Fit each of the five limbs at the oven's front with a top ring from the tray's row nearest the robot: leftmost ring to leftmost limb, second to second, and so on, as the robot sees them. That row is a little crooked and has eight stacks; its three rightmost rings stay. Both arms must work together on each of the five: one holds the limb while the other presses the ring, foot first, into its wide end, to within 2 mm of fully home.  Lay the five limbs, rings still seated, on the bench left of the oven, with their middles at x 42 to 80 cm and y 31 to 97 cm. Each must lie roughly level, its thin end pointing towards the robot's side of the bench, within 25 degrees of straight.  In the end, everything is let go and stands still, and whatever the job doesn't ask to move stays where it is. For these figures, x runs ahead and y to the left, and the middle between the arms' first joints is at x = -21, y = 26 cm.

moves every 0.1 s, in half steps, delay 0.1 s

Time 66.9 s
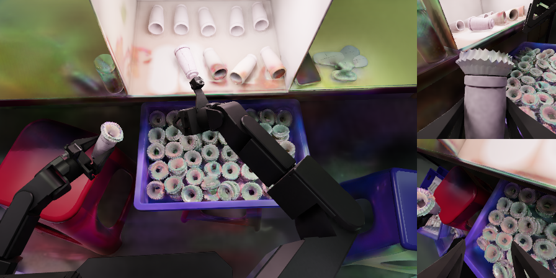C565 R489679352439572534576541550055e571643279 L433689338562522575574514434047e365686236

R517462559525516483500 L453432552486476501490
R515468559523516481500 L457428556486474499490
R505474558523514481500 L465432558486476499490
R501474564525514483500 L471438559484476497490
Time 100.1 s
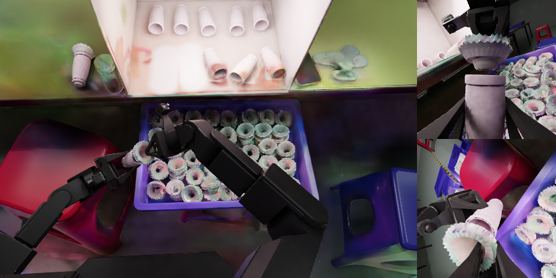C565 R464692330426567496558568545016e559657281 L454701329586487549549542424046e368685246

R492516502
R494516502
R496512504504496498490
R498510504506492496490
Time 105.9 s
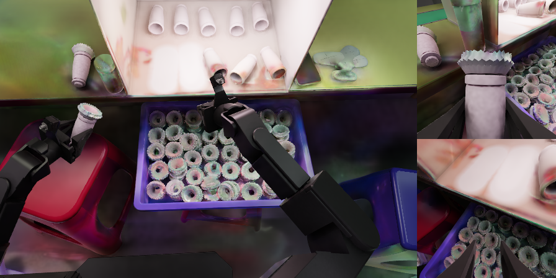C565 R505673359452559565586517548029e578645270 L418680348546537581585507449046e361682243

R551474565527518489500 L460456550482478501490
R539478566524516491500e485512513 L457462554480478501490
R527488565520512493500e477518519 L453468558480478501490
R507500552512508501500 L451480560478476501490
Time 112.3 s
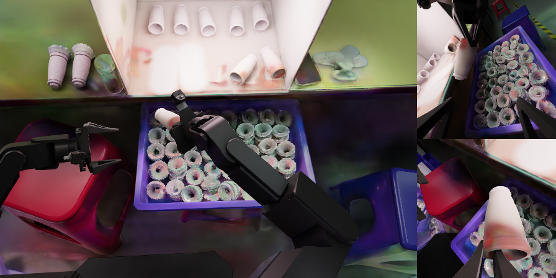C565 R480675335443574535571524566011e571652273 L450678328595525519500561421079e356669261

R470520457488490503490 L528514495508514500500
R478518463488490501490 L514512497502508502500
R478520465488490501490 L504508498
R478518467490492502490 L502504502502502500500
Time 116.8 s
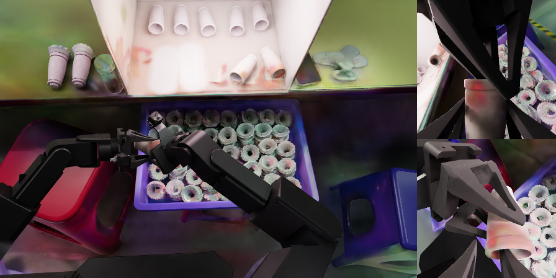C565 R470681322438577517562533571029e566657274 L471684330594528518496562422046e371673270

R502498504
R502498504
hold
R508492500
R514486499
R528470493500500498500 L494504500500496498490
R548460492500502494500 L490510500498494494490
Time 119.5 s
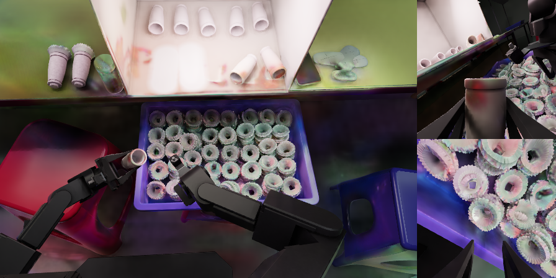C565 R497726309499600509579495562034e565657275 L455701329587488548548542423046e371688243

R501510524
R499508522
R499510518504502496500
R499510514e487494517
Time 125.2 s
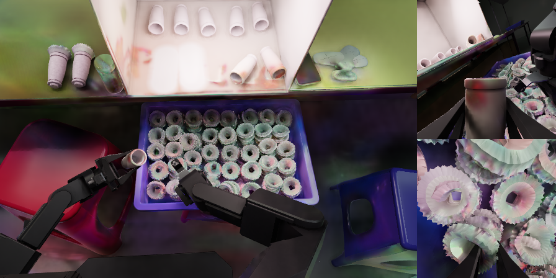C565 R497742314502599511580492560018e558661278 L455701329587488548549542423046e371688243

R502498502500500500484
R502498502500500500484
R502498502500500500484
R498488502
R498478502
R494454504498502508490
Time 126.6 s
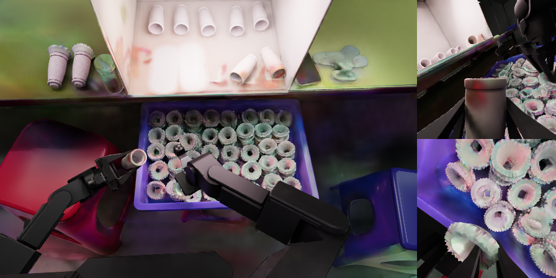C565 R491717314473596497581525553017e568653276 L455701329587488548549542423046e371688243

R478410545501510526490
R474410543503510526490
R474412543503510526490
R466412540501510528490
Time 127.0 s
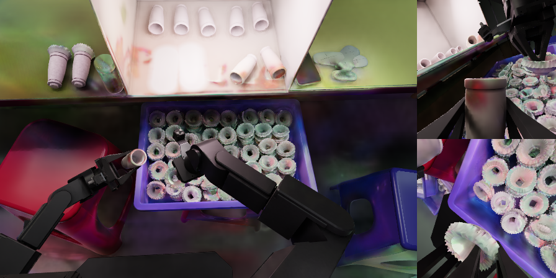C565 R486704318457590493578541547017e569652276 L455701329587488548549542423046e371688243

R462414542501510528490
R454418542501510528490
R448422542499510528490
R446434539501508526490
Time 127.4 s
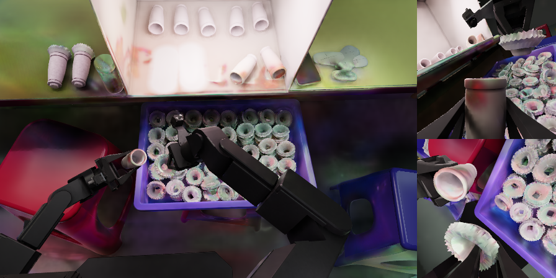C565 R478691321441580491572557540017e567652277 L455701329587488548549542423046e371688243

R452450540501508520490
R464464532501508516490
R472478531504506510490
R479490527506504506490
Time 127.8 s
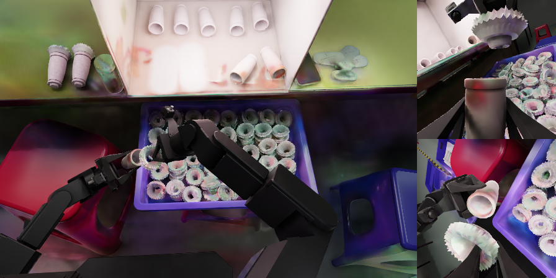C565 R470687324434575491567564537017e562655280 L455701329587488548549542423046e371688243

R479496523506502506490
R481496519504502504490
R489496519
R491498518
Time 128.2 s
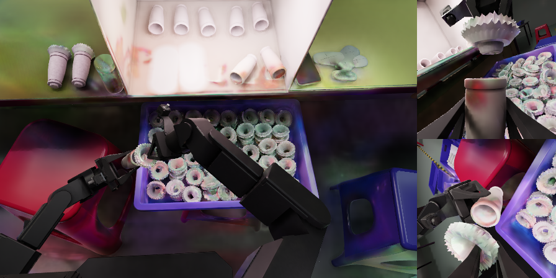C565 R467689325432573491565565538017e560656281 L455701329587488548549542423046e371688243

R493500518506502502490
R493504516506500502490
R493504516
R495498516
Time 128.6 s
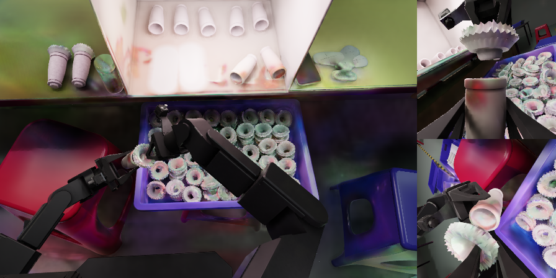C565 R466690326432573491565565540017e559657281 L455701329587488548549542423046e371688243

R495494514
R497492514
R497492512
R497492514
R497492512
R498492510
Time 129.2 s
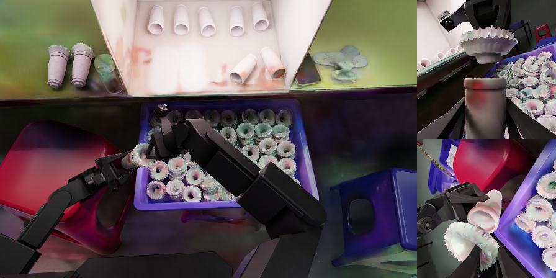C565 R465690327432573492565565540017e559657281 L455701329587488548549542423046e371688243

R500494508
R500494506
R502496504
hold
hold
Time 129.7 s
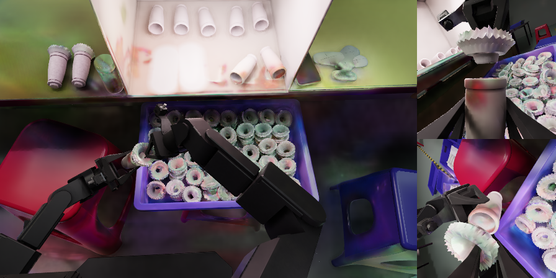C565 R465690327432573493565565540017e558657281 L455701329587488548549542423046e371688243

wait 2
R500502500
R498504500500498504490
R496508502498496508490
R494514502496496510490
R492520498493496512490
R492520496491494512490
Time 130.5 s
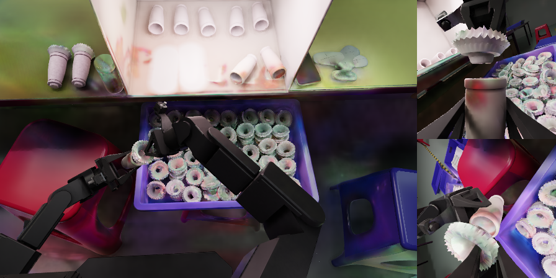C565 R464690328428568491559568544017e558658281 L455701329587488548549542423046e371688243

R498516498492498508490
R500512500494500504490
R498508494
R498508492
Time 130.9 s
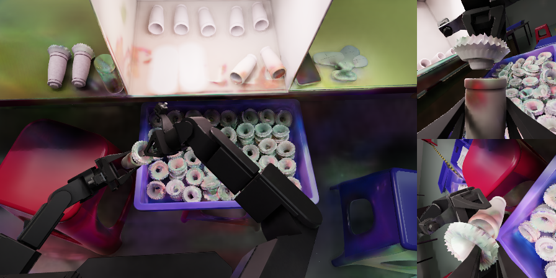C565 R464692329426566489556571543017e557659281 L455701329587488548549542423046e371688243

R496506492
R496506492
R498504494
hold
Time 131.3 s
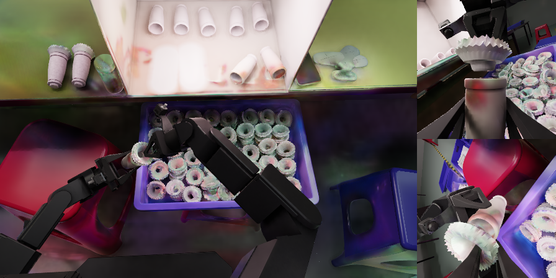C565 R463692328425565488556572542017e557660281 L455701329587488548549542423046e371688243

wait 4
R500502498
R498506498
R496508498
R494512500
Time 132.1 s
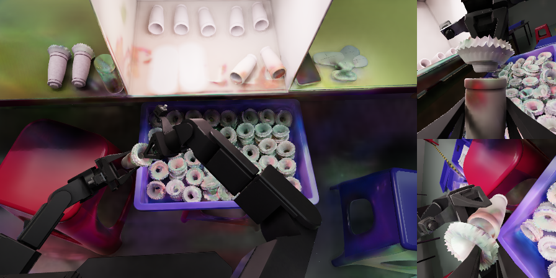C565 R463693328425565487556572542017e557660280 L455701329587488548549542423046e371688243

R490516502
R490516504
R492516504502498498490
R496514504506494496490
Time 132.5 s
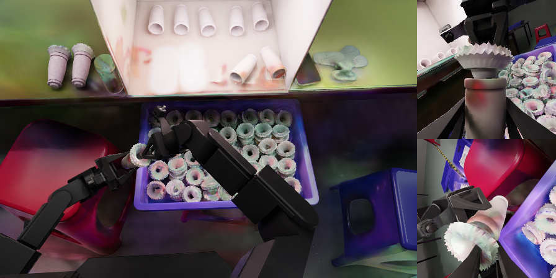C565 R462695328424564487554573542017e555661281 L455701329587488548549542423046e371688243

R496512504508490496490
R496510506504496496490
R496512506498504498490 L502496500
R494510502494512500490 L502494502
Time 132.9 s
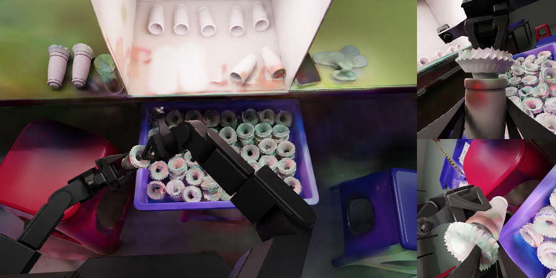C565 R461696328425565486553572545017e555662281 L454702329587489549549542423046e371688243

R494508502490518502490 L502492502
R494510498496508502490 L502490500
R494514498502496498490 L504492498
R496506502504494498490 L504492498
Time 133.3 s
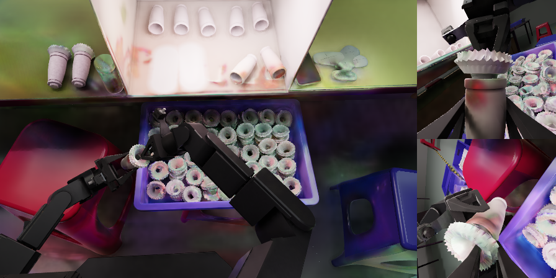C565 R461697328423563489555574539017e554663280 L454703329586489549549542423046e371688243

R500504504504494496490 L504494498
R504496502504496496490 L504492498
R508492500 L504492498
R508490500 L504494498
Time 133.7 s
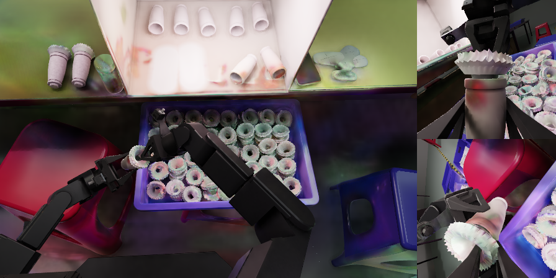C565 R461697328424563487554574540017e554663280 L454703329587489549549541423046e371688243

R504490502 L504494498
R504494502
R504494502
R502496502
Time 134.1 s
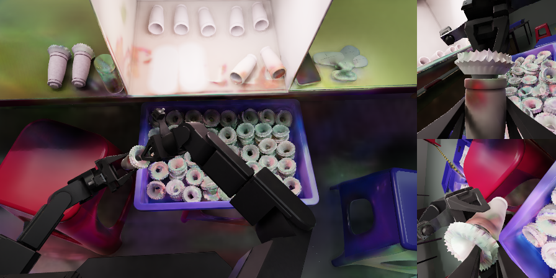C565 R461697327424564487554573541017e555663280 L454702329587489549549542423046e371688243

R504496504
R502498502
hold
hold
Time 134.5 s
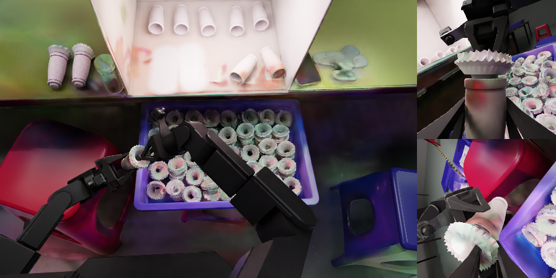C565 R461696327424564487554573542017e555662280 L454702329587488549549542423046e371688243

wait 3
R504496502
R506494500
R510486500
R512480499 L496504502
R512476501 L494504502
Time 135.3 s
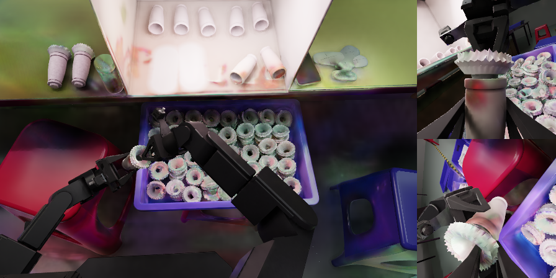C565 R462695327425565488555572542017e556661280 L455701328587488548548542423046e371688243

R512478499 L494506502
R506486502 L494506502
R500490504 L494506502
R496492506 L496506502
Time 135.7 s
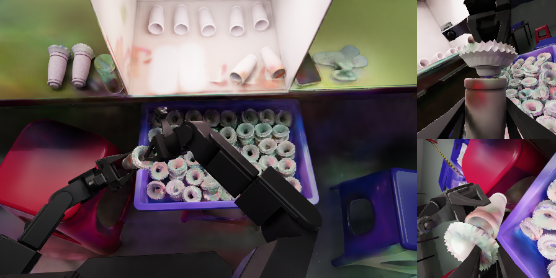C565 R464694326426566487556571542017e557660280 L455701328587488548549542423046e371688243

R496494506 L498504502
R496494506 L498504502
R496494504
R496494504
R498494504
R498494504
R496494504
R498494504
R498496504
R498498502
hold
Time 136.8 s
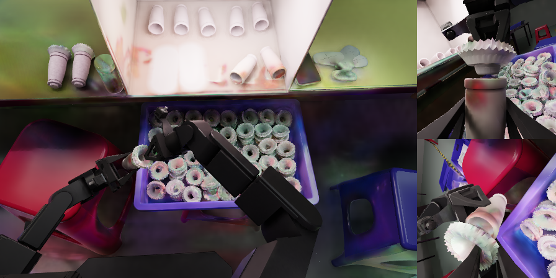C565 R464694327425565487556572542017e557661280 L455701328587488548549541423046e371688243

R496498500
R496498500
hold
hold
hold
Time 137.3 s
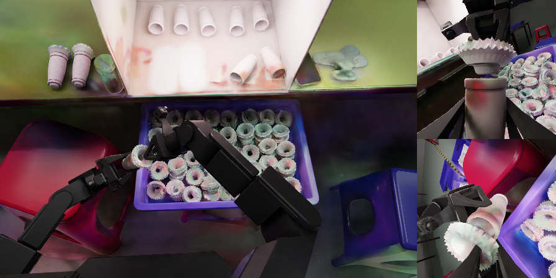C565 R463694327425565487555572542017e557661280 L455701329587488548549542423046e371688243

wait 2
R500498502
R498500502
R498504504
R494510502
R492516502
R492516502
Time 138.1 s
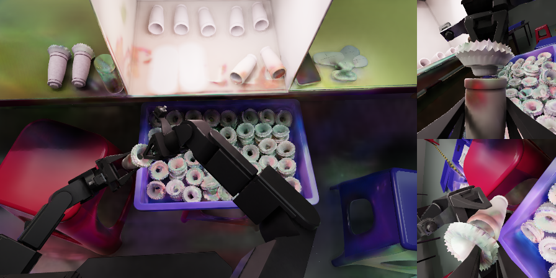C565 R462694328424564487555573542017e556661280 L455701329587488548549542423046e371688243

R496516500502496498490
R498514500506492496490
R496516500506490494490
R496514500500500496490 L502496498
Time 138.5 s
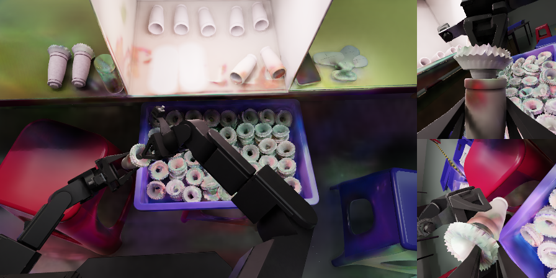C565 R461695328425565486553571546017e555661281 L455702329586488549549542424046e371688243

R496514500494510500490 L502496498
R496514496492514502490 L502496498
R496516494490516502490 L502498496
R496520494496504500490 L504498496
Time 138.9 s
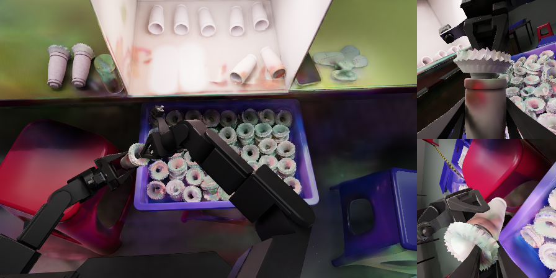C565 R460696329424564489556573539017e554662281 L454702330586489550550542424046e371688243

R496520496502494498490 L506496496
R500516496502494496490 L506496496
R502510496 L506496496
R504508494 L504496496
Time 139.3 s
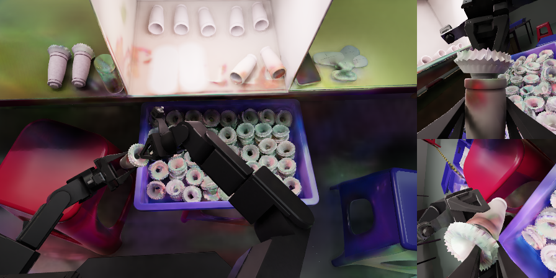C565 R460696329424564488554573542017e554662281 L453702330586489550549542424046e371688243

R506504496 L506496496
R506506496 L506496496
R504506496 L504496498
R506506496 L504496498
R506508496 L504496498
R506508496 L504498498
R506508496 L504496500
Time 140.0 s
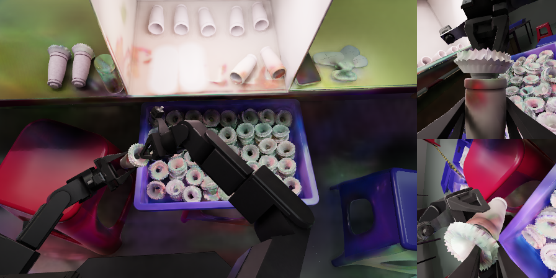C565 R460696329424564488555573542017e554662281 L453702329586489549549542424046e371688243

R504508496 L504498498
R502508496 L504498498
R502508496 L504498498
R502506496
R502504498
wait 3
R500502500502496500490
R498502500504494500490
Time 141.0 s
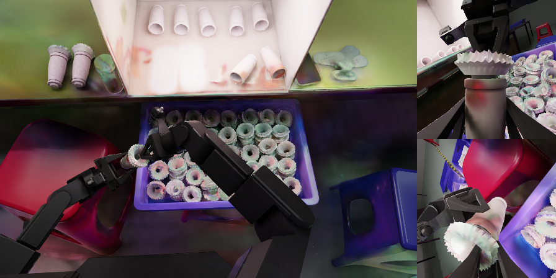C565 R460696328425565488555572543017e554662281 L454702329586489549549542424046e371688243

R498506502504490498490
R496506504508486496490
R498508504500498498490
R496510502492512502490
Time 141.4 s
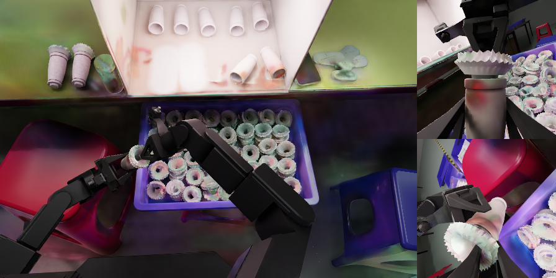C565 R461697328427566486553569549017e554661282 L454702329586489550549542424046e371688243

R496508502486522505490
R496510498482528507490
R496512498490514506490 L500494500
R494508500500500502490 L500492500
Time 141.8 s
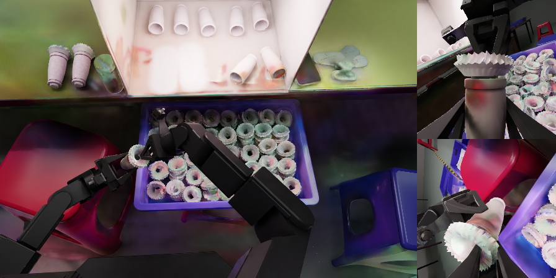C565 R460698328424564490557573537017e554663280 L454703329586489550549542424046e371688243

R494508504504494500490 L500496500
R494508506506488500490 L500496502
R494508504502492498490 L500496502
R494510502 L500494502
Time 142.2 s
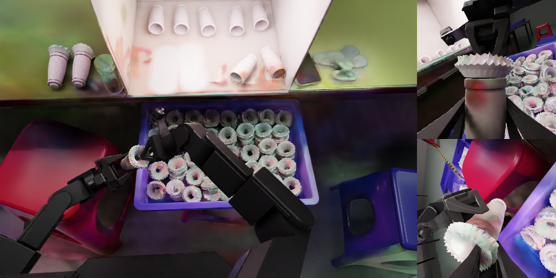C565 R460698328425564488555572543017e554663280 L454703329586489550549541423046e371688243

R494508504 L500496502
R494508504 L500494502
R494506504 L500496502
R494506504 L500496502
R494508504 L500496502
R494506504 L500496502
R494506504 L500496502
R494506504 L500496502
R494508504
R494508504
R494508502
R496504502
R498502502
R502496500
R506488498
R506486498
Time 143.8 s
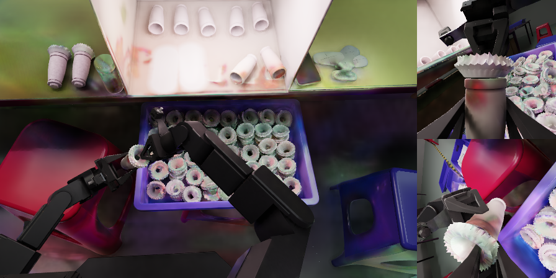C565 R460697328425565488555572543017e554662281 L454702329586488549549542424046e371688243

R504484500
R504490500 L496506500
R504494500 L496510500
R502494500 L496510500
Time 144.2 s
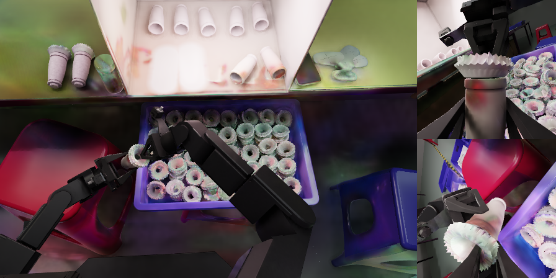C565 R461696328425565488555571543017e554662281 L455701329587487549549542424046e371688243

R502496500 L496510500
R502496500 L496510500
R502496500 L496510500
R502496502 L496510500
L496510500
L496510500
L496510500
L496510500
L496508500
L496508500
L496506500
L498506500
L498504500
L498504500
L498504500
L498504500
L498504500
L498504500
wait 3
R500500500500500500514
R500500500500500500514
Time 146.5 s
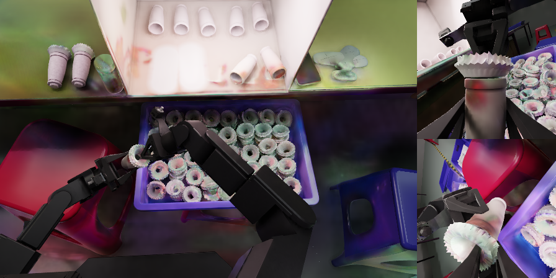C565 R461696328425565487555572542018e554662281 L455701329587487548549542424046e371688243

R500500500500500500512
hold
L502496500
L502496500
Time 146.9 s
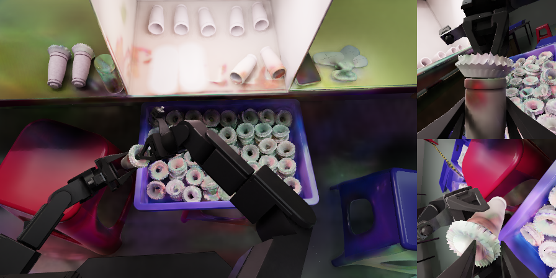C565 R461696328425565487555572542029e555661281 L454701329586488549549542424046e371688243

hold
R506492500
R514486501
R532472506504504498500 L498496500
R542462508506508496500 L496496500500498500490
R545462514512516493500 L482484501494492502490
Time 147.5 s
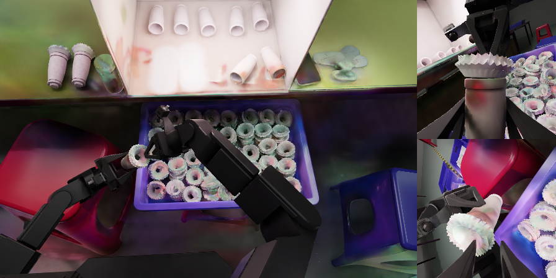C565 R467693329426567490558571540029e559659279 L454702329586488549549542424046e370688242

R545468520517522487500 L468470502488488501490
R541470522519524483500 L446452503488484499490
R537470524521526483500 L436448507484480501490
R535466528521526483500 L435444511484478501490
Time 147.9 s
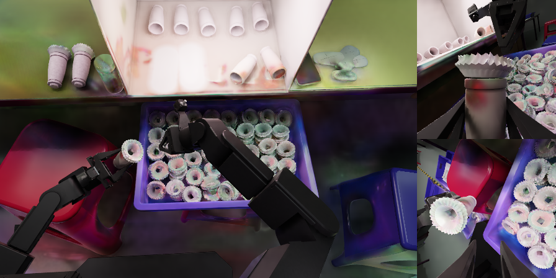C565 R478690334435575512574559532029e565656277 L446697331580498560557532425046e367687238

R533462530521526483500 L437442513486480501490
R532460536523526483500 L439446517486480501490
R530460536523526483500 L435450521486480503490
R530462536521526481500 L437452521484480501490
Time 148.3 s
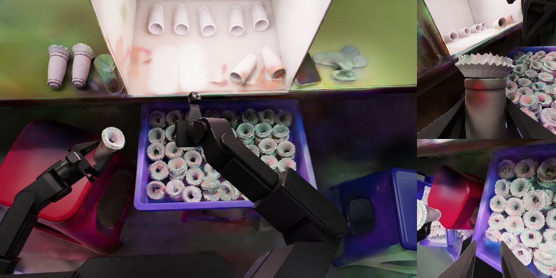C565 R487685342451580535587545519029e567653277 L434689335570510571568522430046e364686234

R526464533521524481500 L437454525484478503490
R524464537521524483500e485494521 L438452531486480503490
R522468537519526483500e479494525 L440450533486480501490
R514470537519526485500 L436446543488478503490
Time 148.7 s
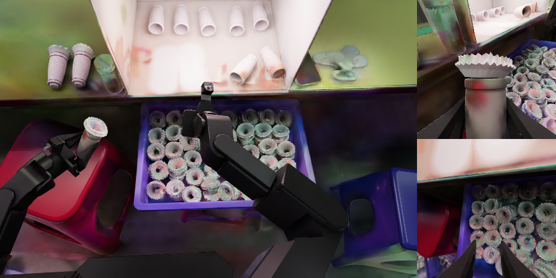C565 R498680350475581554596529502029e566650280 L422686340558526577578511438046e362685234

R506464538521524483500 L438440545490480504490
R512466541519526483500 L440446545488480503490
R512470543519524483500 L438448547488478503490
R518472547519526481500 L440452547486480501490
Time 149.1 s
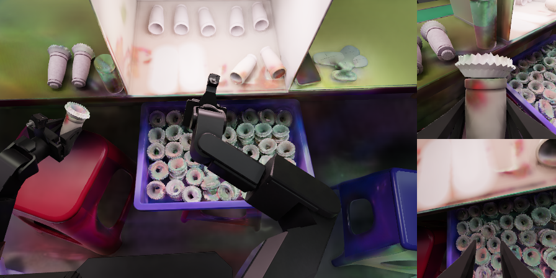C565 R503674357497574567597517485029e561647287 L411680348545538581586506449046e361683241

R520474545517528481500 L440456549486480501490
R518474547517528481500 L437464555486478503490e503484552
R518474549519528481500e452490538 L435472555482476503490e505482554
R520480551519528479500e448496534 L439476557482476501490
